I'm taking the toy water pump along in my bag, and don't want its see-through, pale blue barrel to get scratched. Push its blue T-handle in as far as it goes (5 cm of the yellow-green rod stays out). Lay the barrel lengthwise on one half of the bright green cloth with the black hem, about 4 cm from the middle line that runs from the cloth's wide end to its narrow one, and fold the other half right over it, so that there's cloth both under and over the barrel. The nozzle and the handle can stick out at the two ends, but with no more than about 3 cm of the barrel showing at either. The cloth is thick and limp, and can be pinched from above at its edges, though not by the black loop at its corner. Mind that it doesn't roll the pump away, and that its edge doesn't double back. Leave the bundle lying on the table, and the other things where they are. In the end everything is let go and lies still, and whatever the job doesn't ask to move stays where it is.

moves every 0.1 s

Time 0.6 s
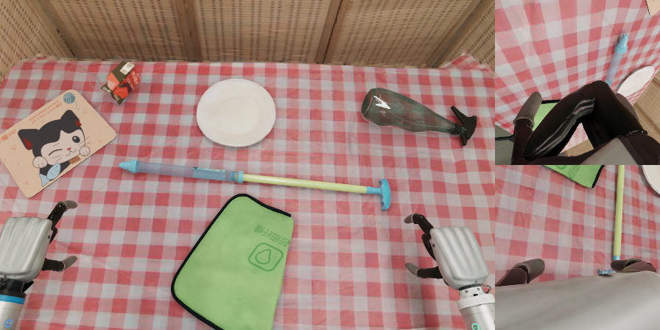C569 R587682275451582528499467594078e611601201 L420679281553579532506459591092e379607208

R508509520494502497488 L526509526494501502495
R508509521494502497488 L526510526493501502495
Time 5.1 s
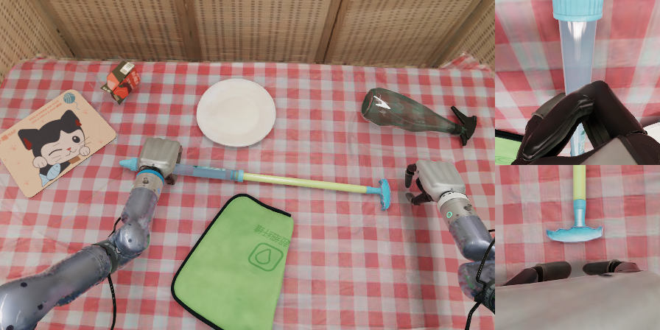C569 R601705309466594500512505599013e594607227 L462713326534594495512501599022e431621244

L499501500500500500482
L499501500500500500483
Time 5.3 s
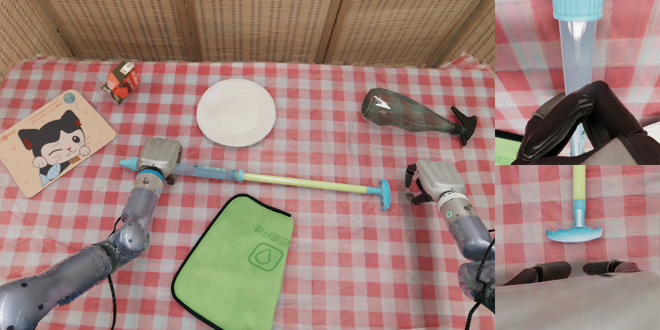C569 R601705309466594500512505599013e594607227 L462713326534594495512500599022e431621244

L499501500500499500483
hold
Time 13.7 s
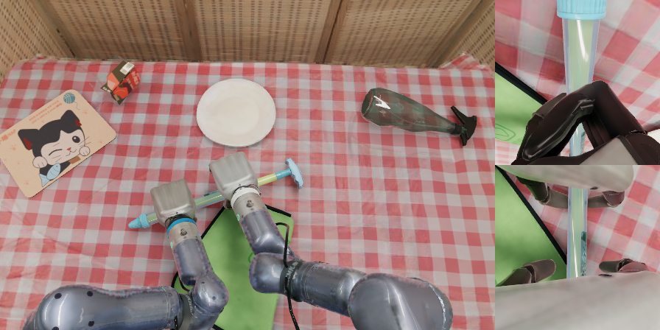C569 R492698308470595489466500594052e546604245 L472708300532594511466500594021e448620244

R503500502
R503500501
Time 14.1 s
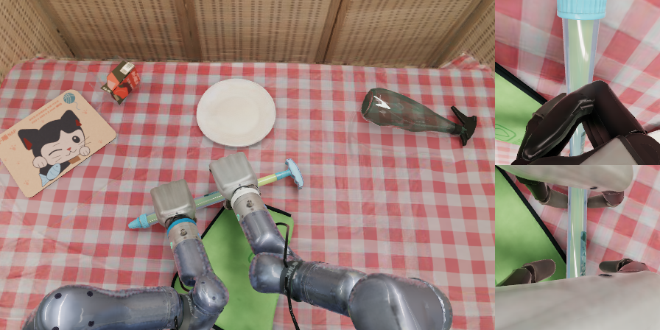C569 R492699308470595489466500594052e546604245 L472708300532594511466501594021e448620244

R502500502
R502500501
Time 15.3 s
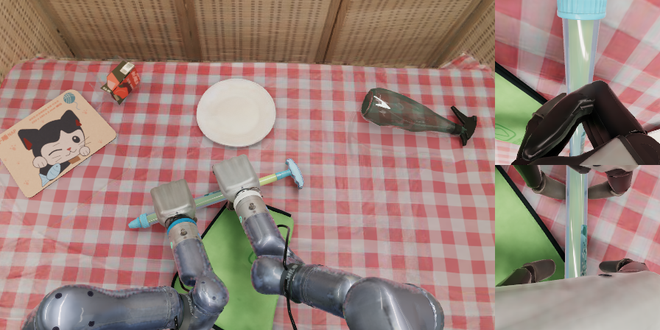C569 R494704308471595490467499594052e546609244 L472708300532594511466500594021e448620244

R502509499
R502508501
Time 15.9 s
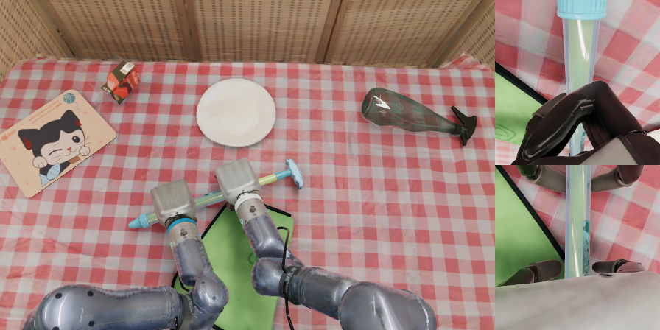C569 R494707308471595490467500594029e545612243 L472708300532594511466500594021e448620244

R500501500500500500467
R501501500500500499482
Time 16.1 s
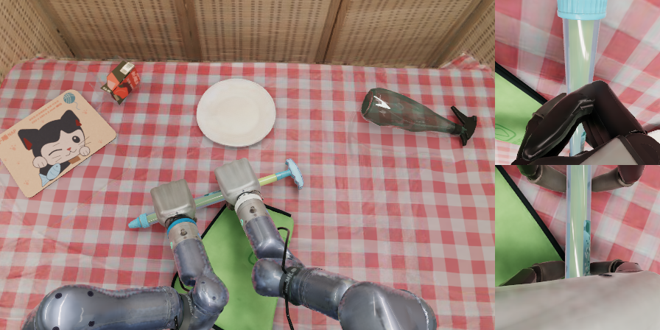C569 R494707308471595490467499594022e545612243 L472708300532594511466500594021e448620244

R501501500500500499482
R500500500500500500482
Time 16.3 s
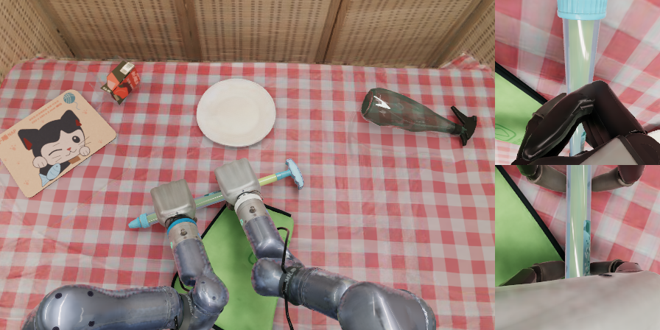C569 R494707308471595490467500594022e545612243 L472708300532594511466501594021e448620244

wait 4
L500500500500500500540
L500500500500500500540
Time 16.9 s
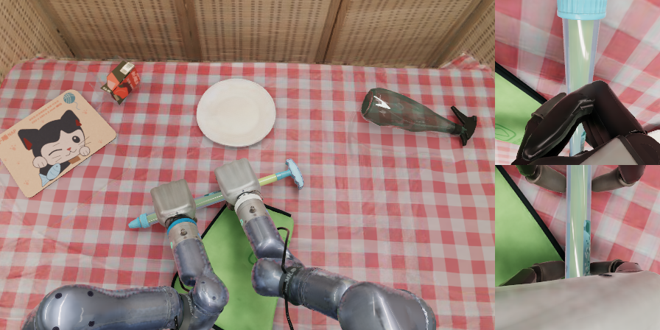C569 R495707308471595490467500594022e545612243 L472708300532594511466500594036e448620244

L500500500500500500530
L500501500500500500509
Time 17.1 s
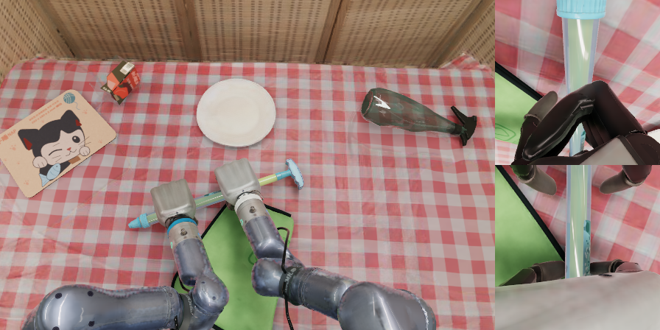C569 R495707308471595490467500594022e545612243 L472708300532594511466500594051e448620244

L500501500500500500505
hold
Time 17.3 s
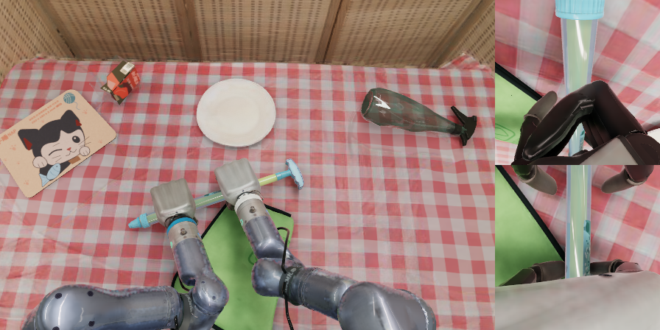C569 R495707308471595490467500594022e545612243 L472708300532594511466500594052e448619244

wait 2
L498486499
L496471498
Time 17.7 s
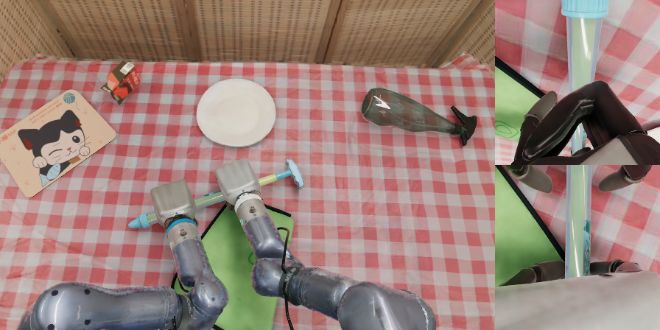C569 R495707308471595490467500594022e545612243 L472705300533594511467501594052e447617245

L493461500
L495476500
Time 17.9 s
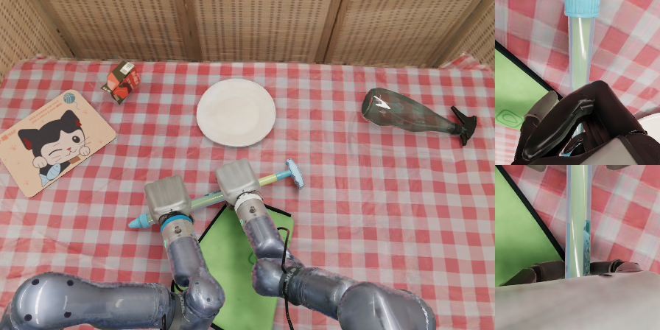C569 R495707308471595490467500594022e545612243 L471699299532594511467501594052e444613247

R501499496500495500490 L489480498500502500500
R503497491500490500490 L482476493500504499500
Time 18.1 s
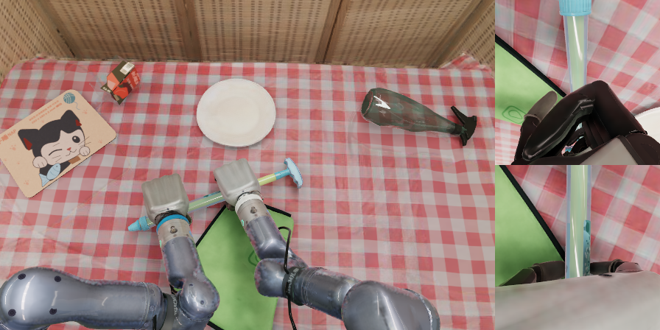C569 R494707308471595490464499593022e546612243 L470695299533594510468501595052e442611248

R505497490500489499490 L475472494501503499500
R504498490500489499490 L470482492501506499500
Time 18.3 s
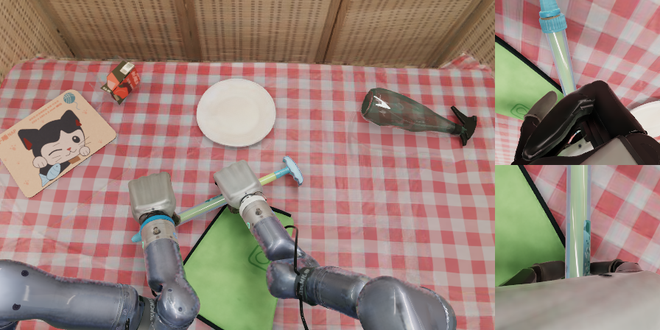C569 R495706305472595487455499589022e551610243 L464689297535593510472500596052e433605250

R503498489499488500490 L465491490501508499500
R504498489499488500490 L461496487501508500500
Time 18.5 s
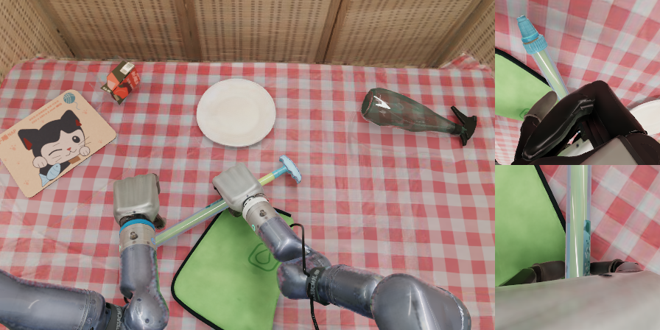C569 R495706303474595484447500585022e555610243 L457687296536593509478499598052e425602249

R504498494500493499490 L476497492500505500500
R503499494500493499490 L476498491500505499500
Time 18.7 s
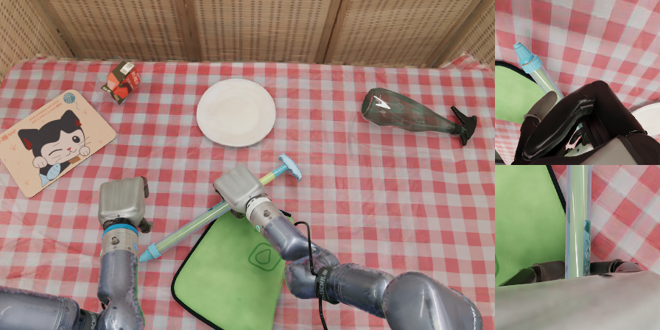C569 R496705301475595483443500582022e557610243 L453686294537593508482499598052e419600248

R501500491500490500490 L471495490501508498500
R504500490500489500490 L459496486501508500500
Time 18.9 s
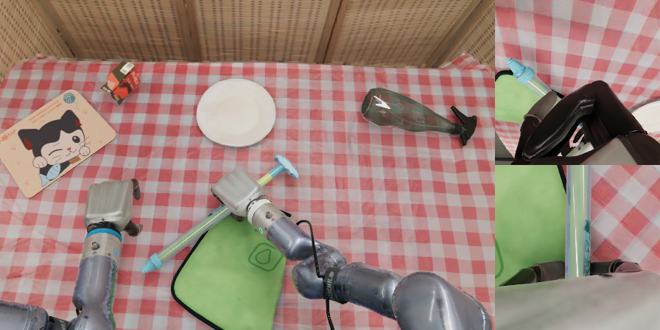C569 R496706299476595480437500577022e560610243 L447685292539592506488498599052e412597246

R504500496500493500490 L475498492500504500500
R504500497501493499490 L476498491500504500500
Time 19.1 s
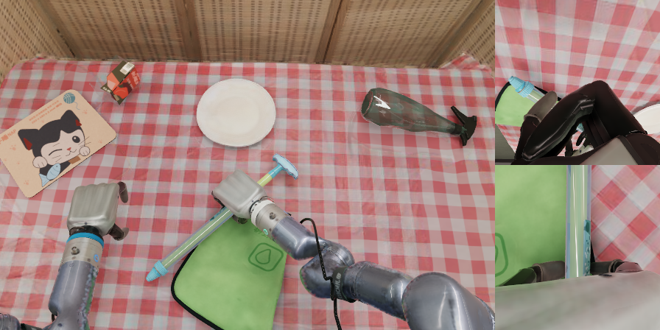C569 R497706298477595479434500575022e562610242 L442685291538592506490498599052e407595244

R502500493501490500490 L472495490501508498500
R504501491500489500490 L459496487501508499500
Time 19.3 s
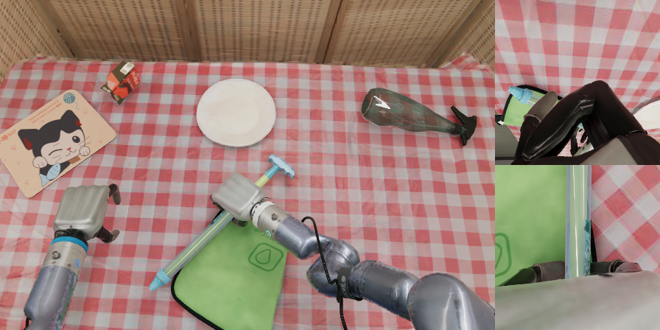C569 R496706295477595476428500569022e564611242 L437683289541591504498497600052e400591239

R505500497501493498490 L473498491500504500500
R504500497502492498490 L474498490500504501500
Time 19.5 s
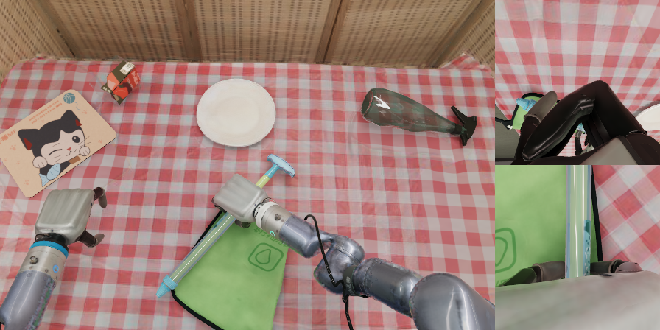C569 R497706295480595476424501565022e564610242 L432683287542591503501496600052e394588235

R501499493501490500490 L474496490501507499500
R503501494502490499490 L465498488501506500500
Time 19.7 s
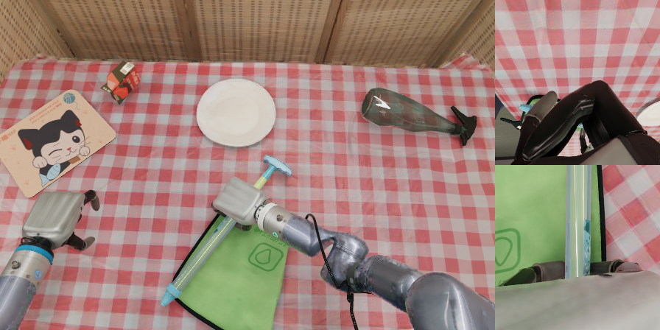C569 R497706293481595474421500561022e563610242 L428682286543590502505496600052e391586231

R503500496502492499490 L472498491501505501500
R502500493501488500490 L483499495
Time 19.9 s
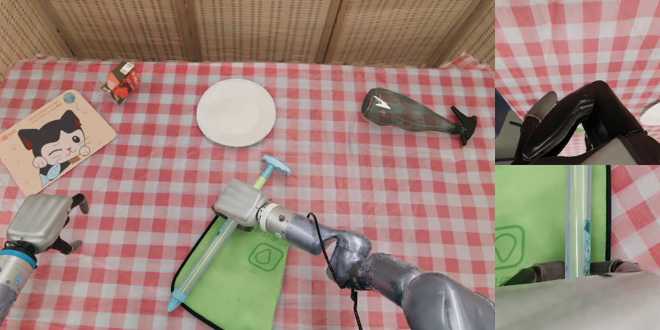C569 R498706291483595473417500555022e562609243 L422682284543590501510495599052e388584227

R502501489500484500490 L493500499
R502502494502488499490
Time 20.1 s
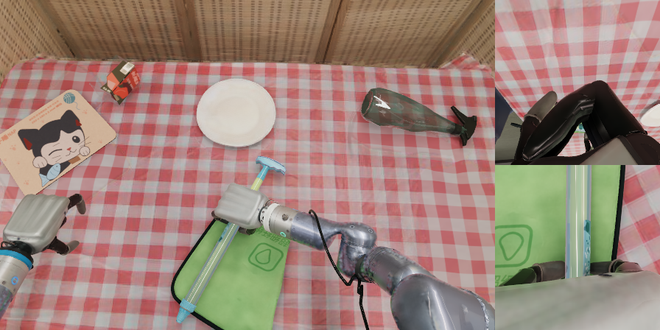C569 R499707290486595472412500547022e560610243 L421682284542591501510495599052e387584226

R500505496502494499490
R499507496500497500490
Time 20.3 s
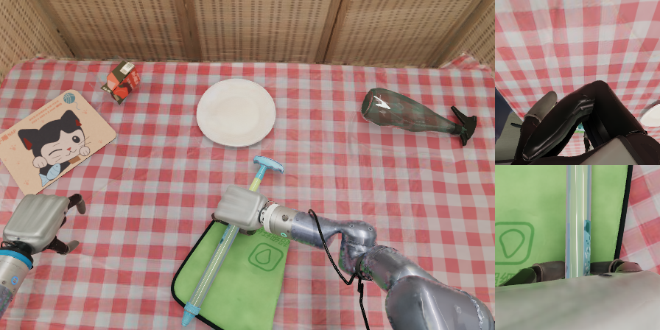C569 R499708289487595472410500544022e559611243 L421682284542591501510495599052e387584226

R500508495500497500490
R501507498
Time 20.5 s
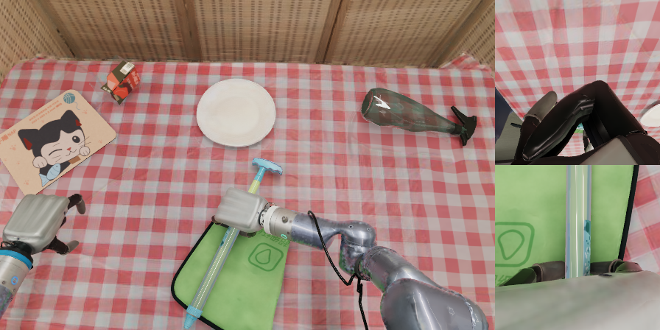C569 R499709288488595472409501542022e559613242 L421682284542591501510495599052e387584226

R500506499
R499506500
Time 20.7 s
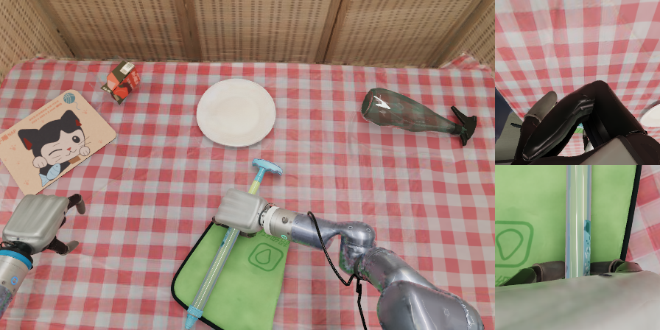C569 R499710288488595472409501542022e558614242 L421682284542591501510495599052e387584226

R499507499
R499505499
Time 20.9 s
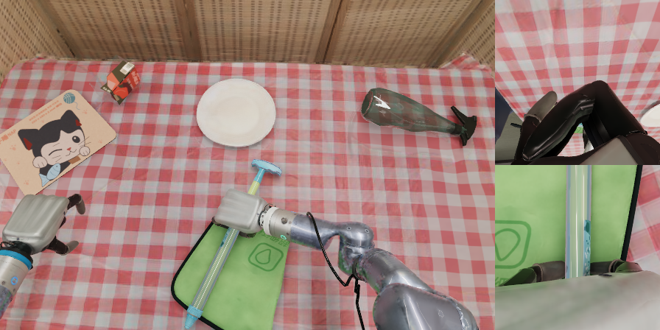C569 R499711288487595472409500542022e558616241 L421682284542591501510495599052e387584226

R500502499
hold
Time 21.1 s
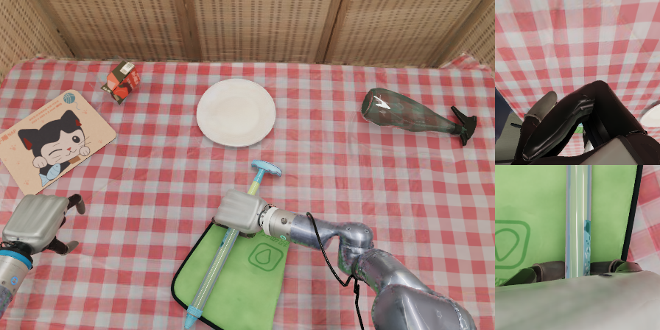C569 R499712288487595472409500542022e557616241 L421682284542591501510495599052e387584226

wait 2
R500501499500500500515
R500501499500500500515
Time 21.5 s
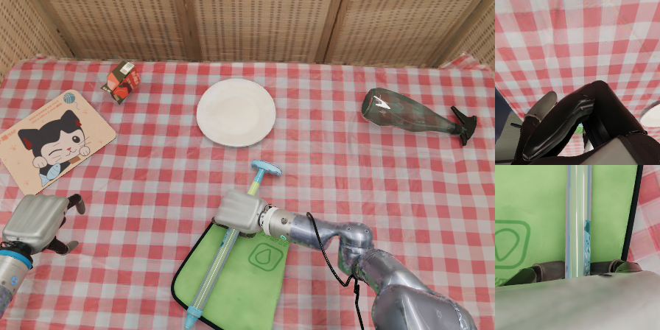C569 R499712288487595472409500542023e557616241 L421682284542591501510495599052e387584226

R500501499500500500513
hold
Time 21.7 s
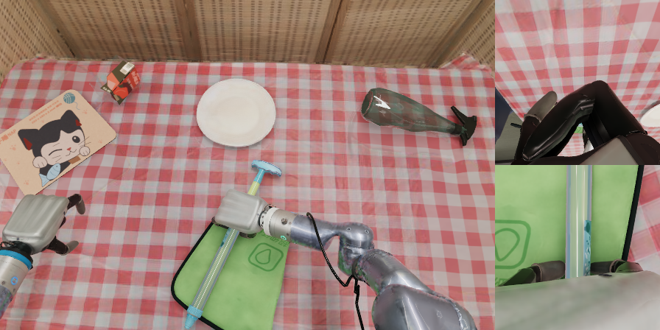C569 R499712288487595472409500542025e558616241 L421682284542591501510495599052e387584226

hold
hold
R500499500499500500518
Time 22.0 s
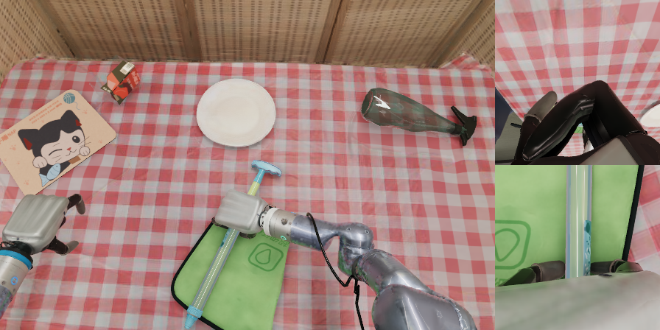C569 R499712288487595472409500542025e558616241 L421682284542591501510495599052e387584226

R500498500500500500517
R502477498501499500510
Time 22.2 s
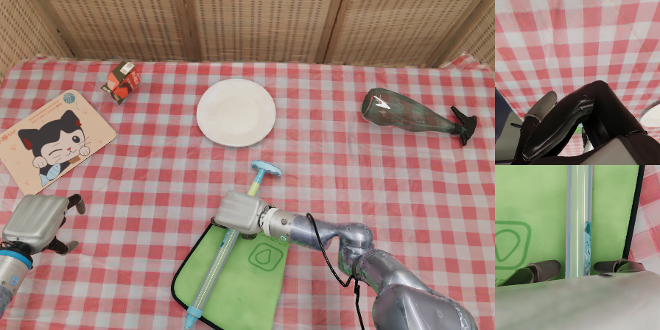C569 R499711287488595472409501541038e559614242 L421682284542591501510495599052e387584226

R503456495
R507463486498499500500
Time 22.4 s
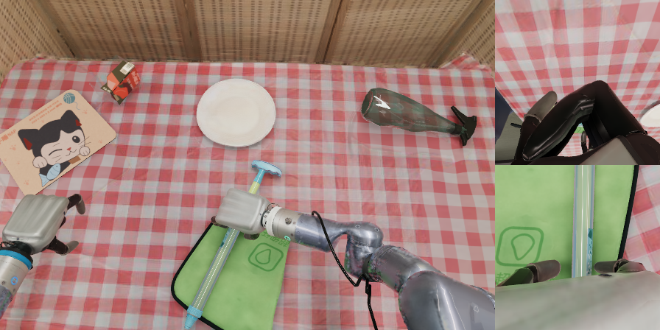C569 R500702286488595472409500541039e563605244 L421682284542591501510495599052e387584226

R512485473497497499500
R516498467497496498500
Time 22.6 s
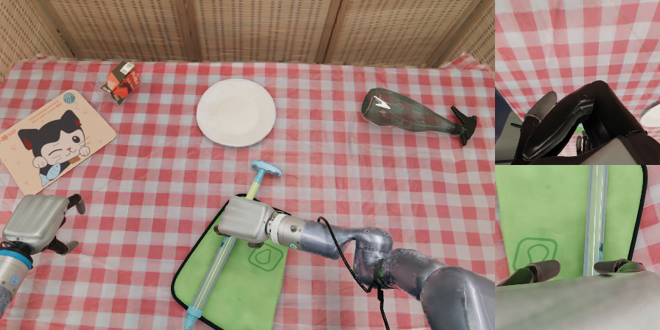C569 R502701281490595471408502539039e565601244 L421682284542591501510495599052e387584226

R517499468498496498500
R517500468498496498500
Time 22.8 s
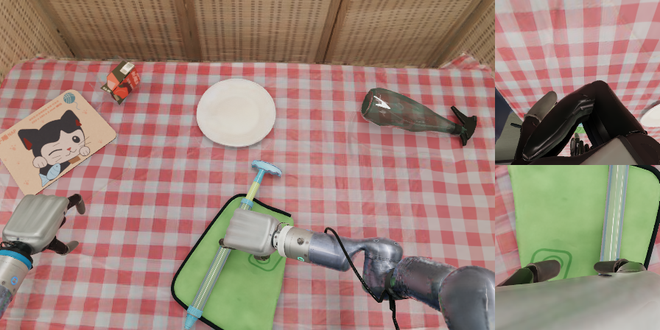C569 R505701273493595470406504535039e570598243 L421682284542591501510495599052e387584226

R517502467497496499500
R518502468497496499496
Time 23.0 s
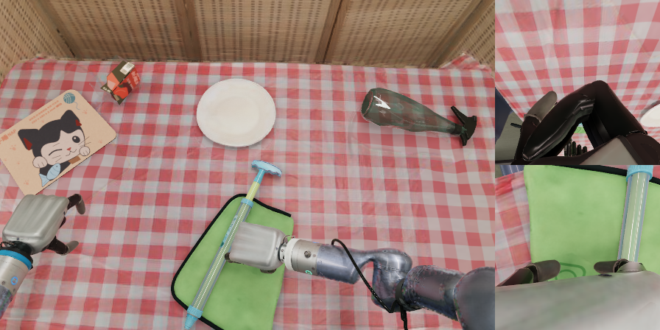C569 R509701266495594468405505531039e573597242 L421682284542591501510495599052e387584226

R517502468498496498500
R516501468498497498500
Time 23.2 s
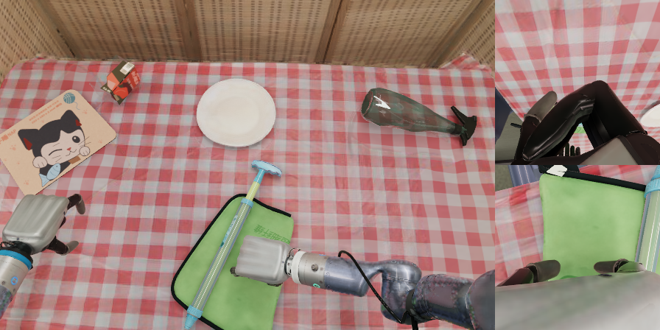C569 R512702259497594467404507528039e575596241 L421682284542591501510495599052e387584226

R515506470497498499500
R514509476498498499500
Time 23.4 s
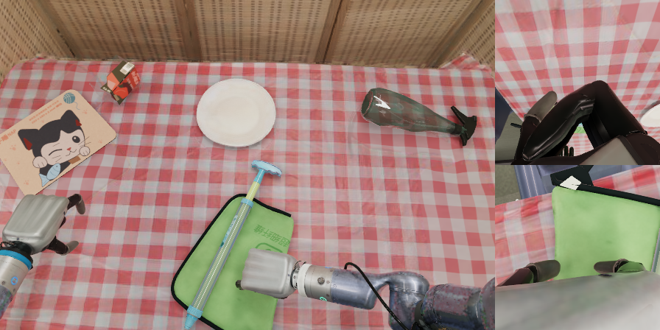C569 R515703254498594466404508526039e578596240 L421682284542591501510495599052e387584226

R511509480
R507506485
